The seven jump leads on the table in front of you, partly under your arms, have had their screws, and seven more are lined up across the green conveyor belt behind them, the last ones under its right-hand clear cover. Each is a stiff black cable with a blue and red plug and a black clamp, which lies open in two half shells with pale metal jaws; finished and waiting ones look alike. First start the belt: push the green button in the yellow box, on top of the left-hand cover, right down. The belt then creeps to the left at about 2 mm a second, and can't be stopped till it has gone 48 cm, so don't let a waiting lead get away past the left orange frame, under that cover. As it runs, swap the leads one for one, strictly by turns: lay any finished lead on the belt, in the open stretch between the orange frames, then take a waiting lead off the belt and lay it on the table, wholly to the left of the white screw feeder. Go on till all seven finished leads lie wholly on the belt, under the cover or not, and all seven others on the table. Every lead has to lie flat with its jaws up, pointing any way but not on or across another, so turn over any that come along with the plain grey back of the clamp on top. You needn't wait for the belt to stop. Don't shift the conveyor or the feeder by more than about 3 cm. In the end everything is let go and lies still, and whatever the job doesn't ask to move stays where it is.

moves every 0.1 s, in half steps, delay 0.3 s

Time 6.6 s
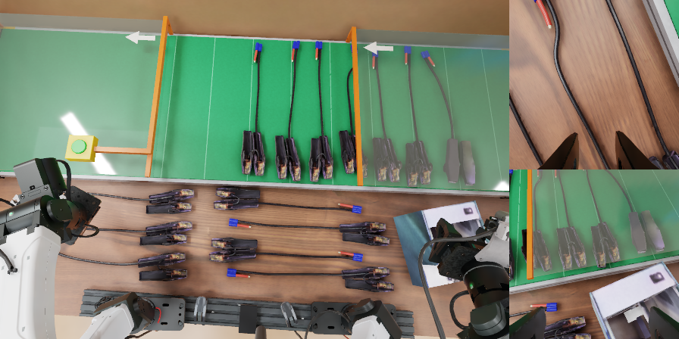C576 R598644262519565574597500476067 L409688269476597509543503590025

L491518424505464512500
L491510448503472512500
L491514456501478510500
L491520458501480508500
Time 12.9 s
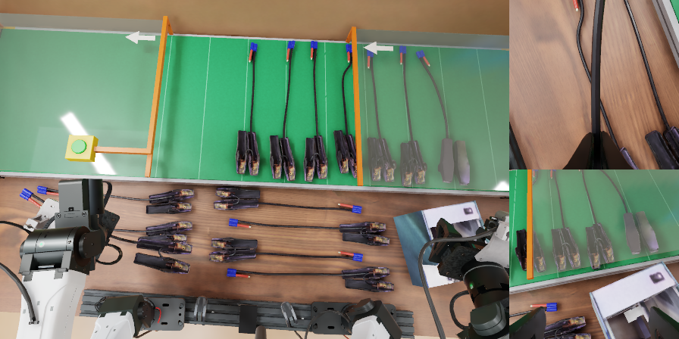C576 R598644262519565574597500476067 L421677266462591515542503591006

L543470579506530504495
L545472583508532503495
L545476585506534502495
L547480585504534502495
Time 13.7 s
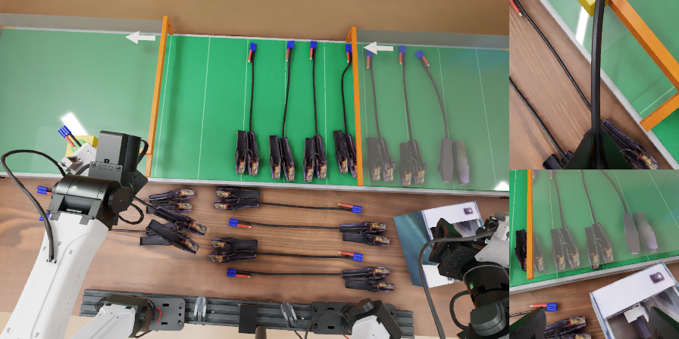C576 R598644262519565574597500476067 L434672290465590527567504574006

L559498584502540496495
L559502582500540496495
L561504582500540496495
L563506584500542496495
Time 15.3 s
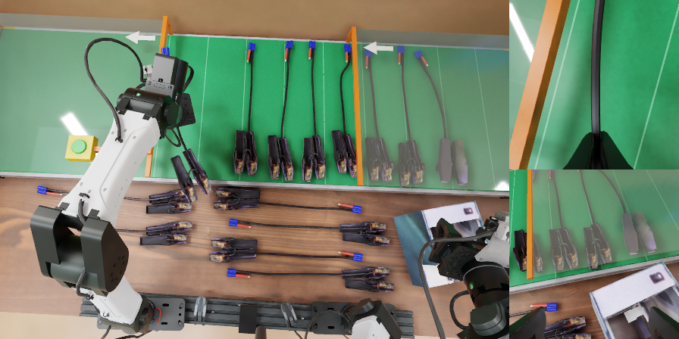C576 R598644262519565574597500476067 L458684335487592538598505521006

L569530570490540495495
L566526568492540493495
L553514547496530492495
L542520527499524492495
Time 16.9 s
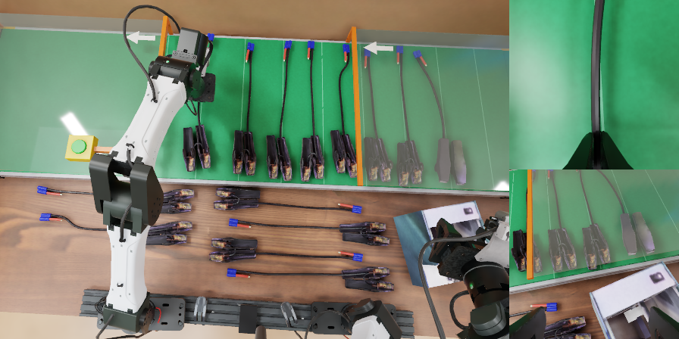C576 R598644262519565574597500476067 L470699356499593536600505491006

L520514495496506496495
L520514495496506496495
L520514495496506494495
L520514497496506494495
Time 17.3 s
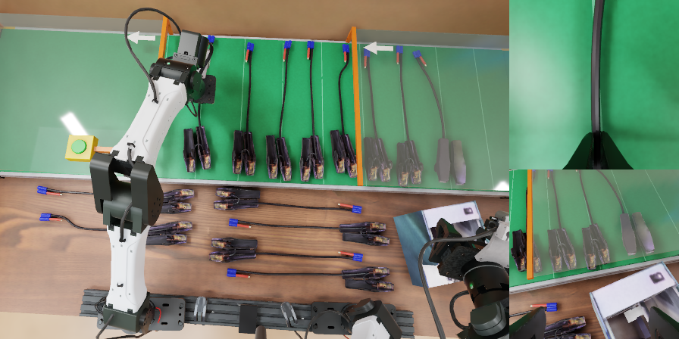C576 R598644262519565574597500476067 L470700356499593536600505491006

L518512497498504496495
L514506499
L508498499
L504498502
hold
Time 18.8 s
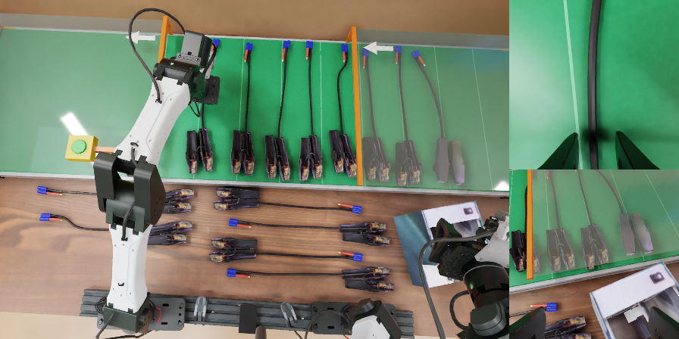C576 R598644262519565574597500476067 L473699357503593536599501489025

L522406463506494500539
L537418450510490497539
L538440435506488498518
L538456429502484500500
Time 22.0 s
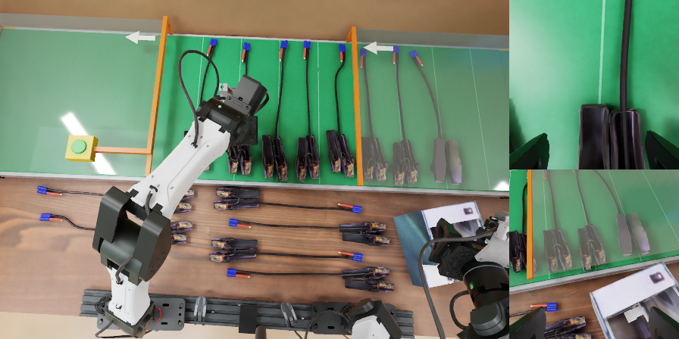C576 R598644262519565574597500476067 L493693325498595530600502502063

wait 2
L502516500
L504528500
L504532498
L502538494
L504538496
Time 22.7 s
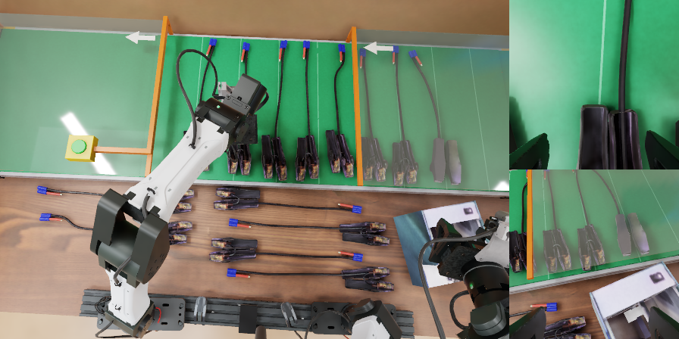C576 R598644262519565574597500476067 L493693326498595532600502503063

L504538496498502502500
L504538494
L501542492
L502540494
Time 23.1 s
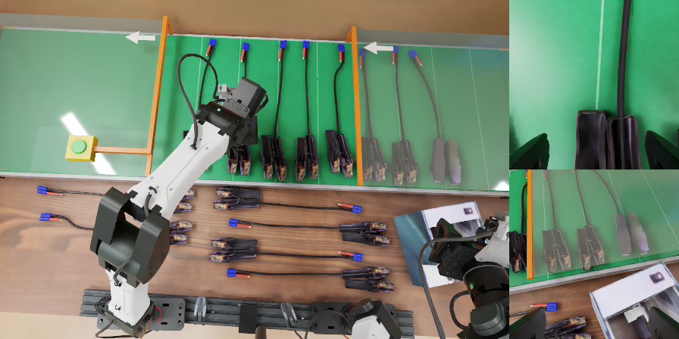C576 R598644262519565574597500476067 L494695326498594533600501503063

L502536494
L499536492494502502500
L500536494494502502500
L502534494494502502500
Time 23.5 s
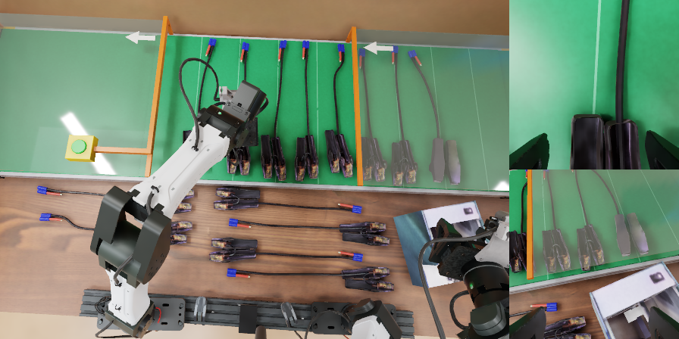C576 R598644262519565574597500476067 L494697326498594534600501503063

L502532494494502502500
L500532494494502502500
L500532494494502504500
L500530494494502504500
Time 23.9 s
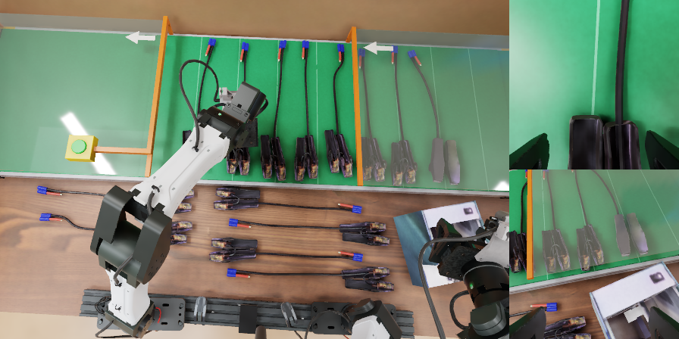C576 R598644262519565574597500476067 L494698326499594534600501503063

L500530494494502502500
L500530494494502502500
L500524494494502502500
L502514496
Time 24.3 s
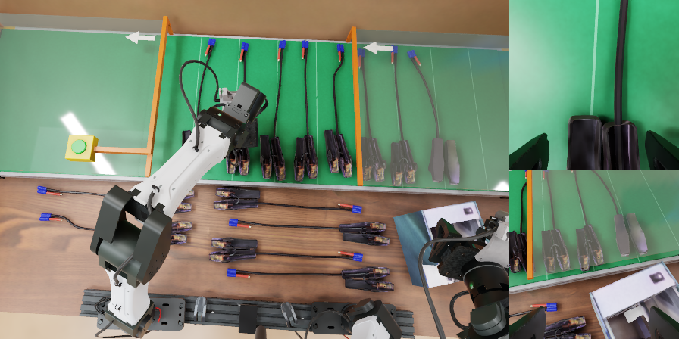C576 R598644262519565574597500476067 L494699326498594533600501503063

L502504498
hold
hold
hold
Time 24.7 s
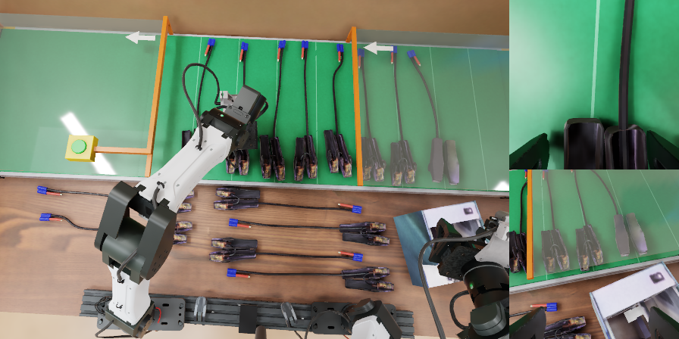C576 R598644262519565574597500476067 L494702325497595532600502503063

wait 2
L502498500500500500467
L500498500500500500467
L500494504502500500482
L501488508502500500482
L505470512506500498482
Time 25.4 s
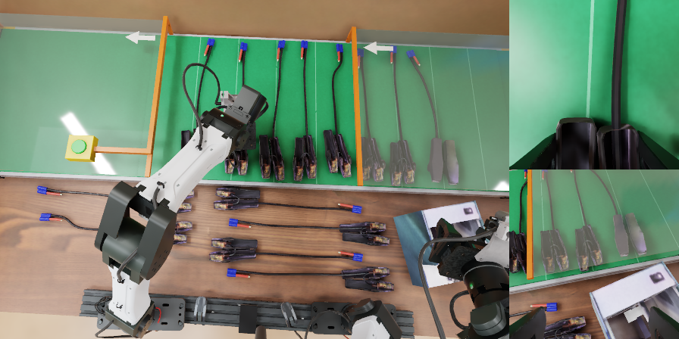C576 R598644262519565574597500476067 L494702325498595531600502502049

L509454517508498496490
L509426517510498493490
L509398517514498493490
L492386501514492493490
L475376484514486495490
L458374475518476493490
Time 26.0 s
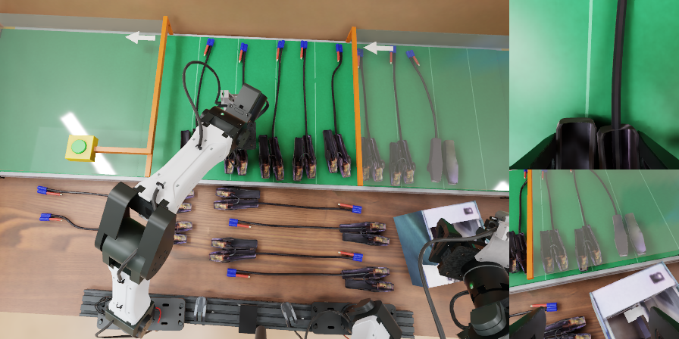C576 R598644262519565574597500476067 L493699324496596529600503502049

L446386471522468495490
L436410464520464497490
L425434457516460499490
L421444455514456501490
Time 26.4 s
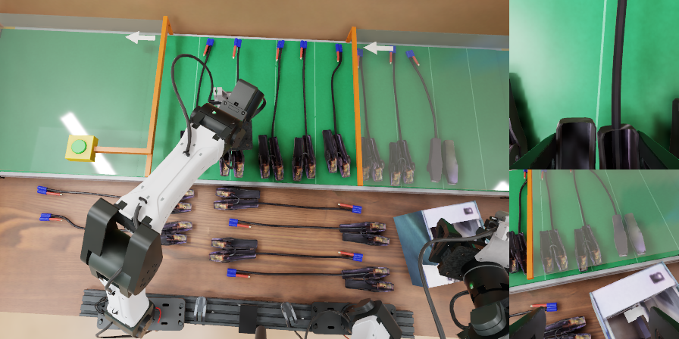C576 R598644262519565574597500476067 L490687319496595532600501507049

L421446459514456501490
L417450461516454501490
L413454459516452501490
L415458459514454501490
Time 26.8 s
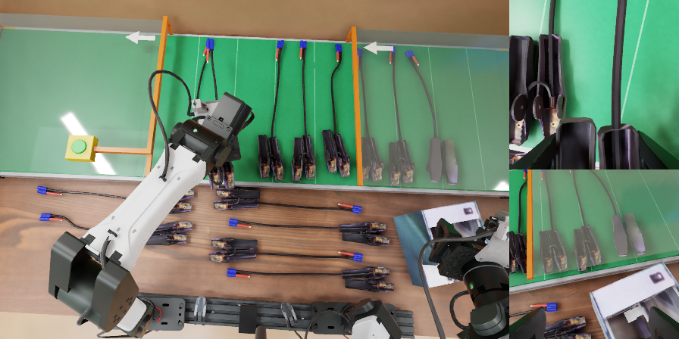C576 R598644262519565574597500476067 L481682310490594532598503522049

L415460459514454501490
L413464457514454501490
L417468457514456501490
L417470457514456503490
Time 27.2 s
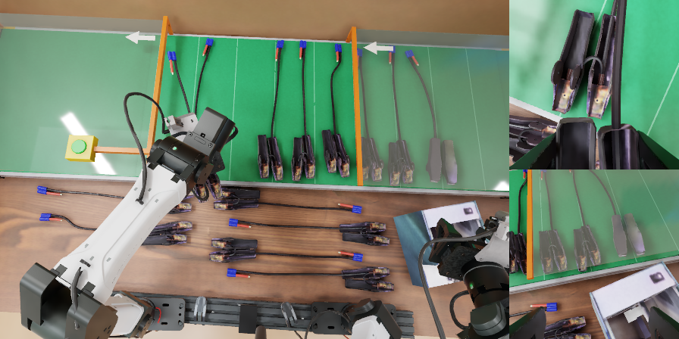C576 R598644262519565574597500476066 L470680302483593532592503539049

L417474455512454503490
L419476457512456503490
L417478455512456503490
L417480453512456503490
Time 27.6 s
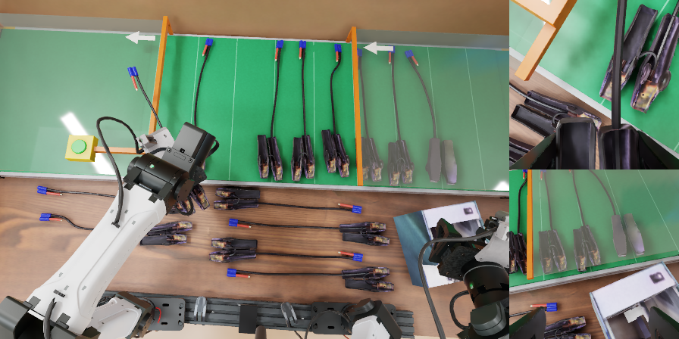C576 R598644262519565574597500476067 L459679293476593528583504555049

L419482453512456503490
L419484453512456503490
L419488449510456503490
L421488451510458503490
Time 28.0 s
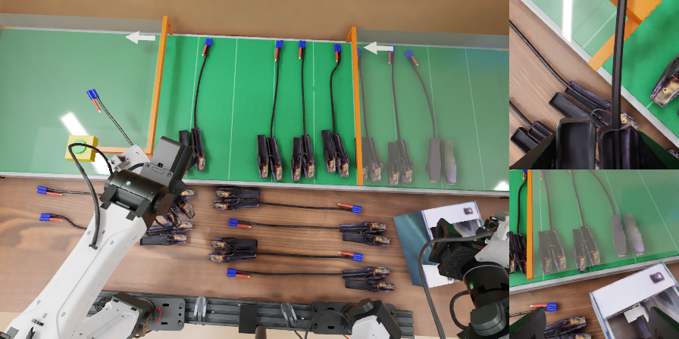C576 R598644262519565574597500476067 L448679285471593524571504570049

L421492451508460503490
L421496447508460503490
L423498449506462504490
L425500447506462504490
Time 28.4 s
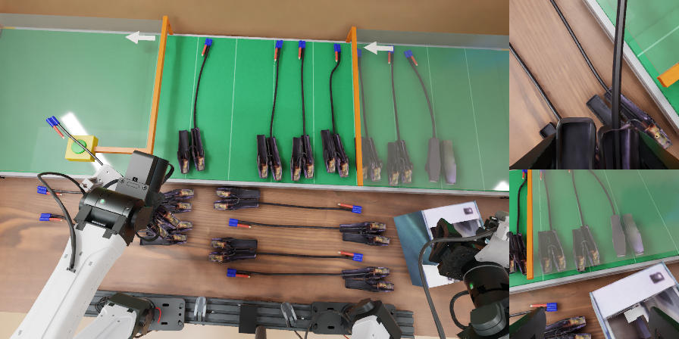C576 R598644262519565574597500476067 L437680276467593519557504582049

L424504445506462504490
L428504444504464502490
L430508446504464502490
L433512448504466500490
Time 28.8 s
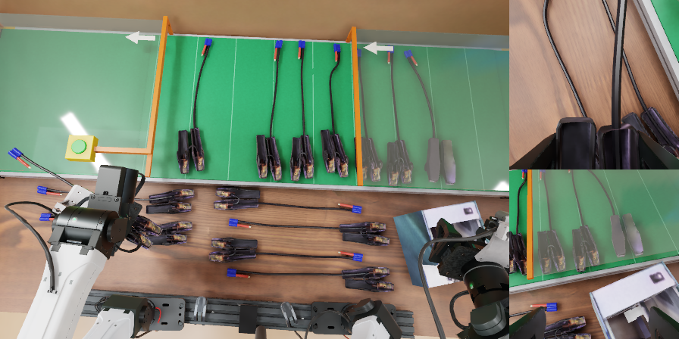C576 R598644262519565574597500476066 L426682267464593512539504592049

L435514450504470500490
L437518452504472500490
L439524452504474498490
L439530450502474498490
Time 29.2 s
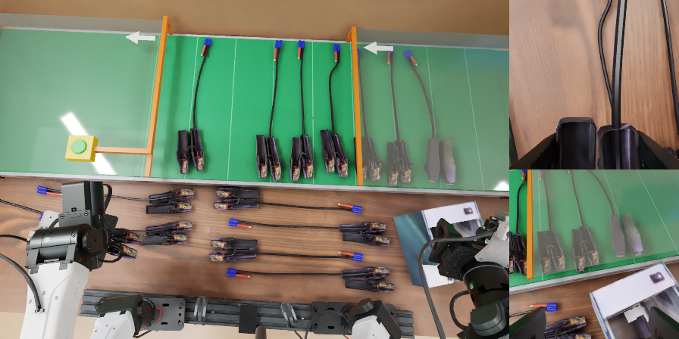C576 R598644262519565574597500476066 L415686258463593504519503598049

L460516466500486498490
L464524470500488498490
L460536470502486498490
L455550461500482496490
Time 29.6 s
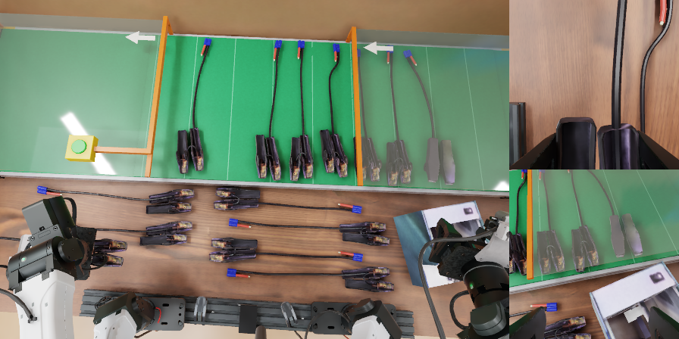C576 R598644262519565574597500476066 L405691250466594498502503600049

L470536468500488496490
L483534481500494496490
L487534491
L489538491500496500490
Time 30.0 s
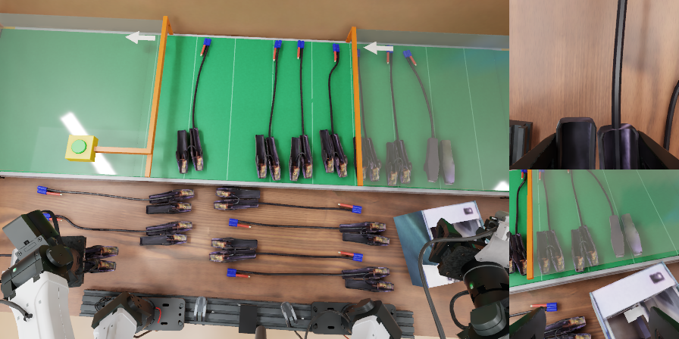C576 R598644262519565574597500476066 L399699245468595495493503600049

L489530489
L491524491
L492518495
L494514494
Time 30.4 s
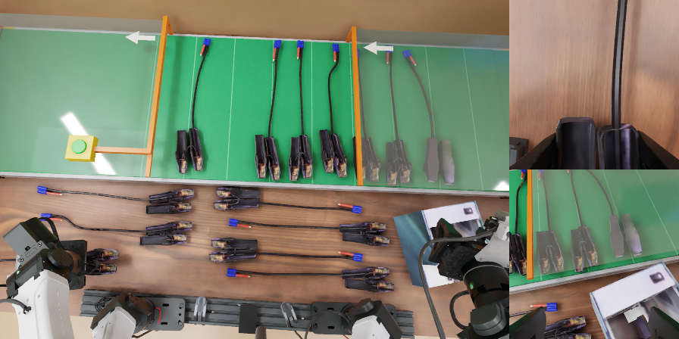C576 R598644262519565574597500476066 L398706244469595495492502600049

L492512497
L492510497
L492510497
L492510497
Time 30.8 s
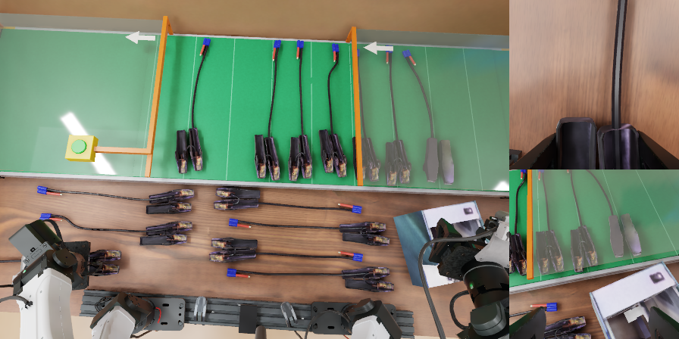C576 R598644262519565574597500476066 L398709244470595495492503600049

L492504497
L494500494
L492496497
L492496497
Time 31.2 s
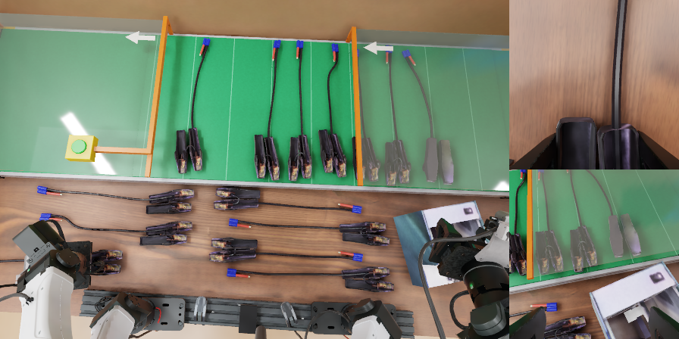C576 R598644262519565574597500476066 L398712244470595495493503600049

L492496497
L492496497
L494496496
L494496498
L496496500
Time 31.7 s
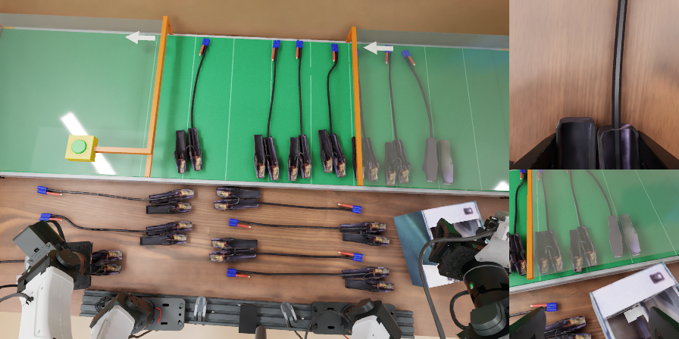C576 R598644262519565574597500476066 L398712244470595495492503600049

L496496500
L496496500
L496496500
L498496500
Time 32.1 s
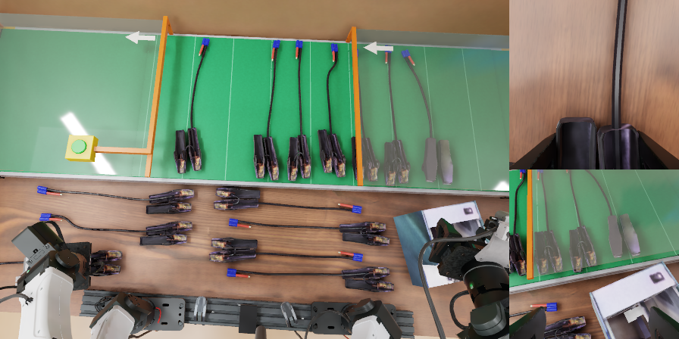C576 R598644262519565574597500476066 L398712243469595495491502600049

hold
hold
hold
hold
L494494504502500502516
